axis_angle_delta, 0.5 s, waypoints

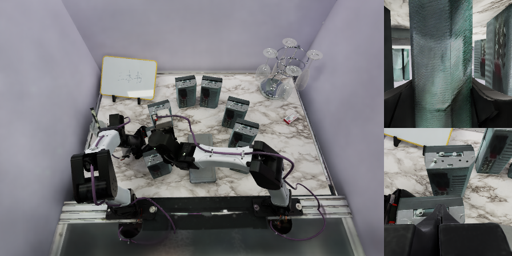R 291 172 191, 93 28 -24, 29 -96 0, 0. L 281 205 97, 23 -66 -71, 94 34 -1, 59. Camera -146 61 940, 50 -1 -87, -2 -100 1

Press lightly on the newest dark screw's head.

right position: -0.1 -0.2 -1.1; rotation: -0.96 0.30 -0.02 1.3
left position: 0.1 0.1 0.0; rotation: 0.39 -0.91 0.14 0.6; gripper: 4.8
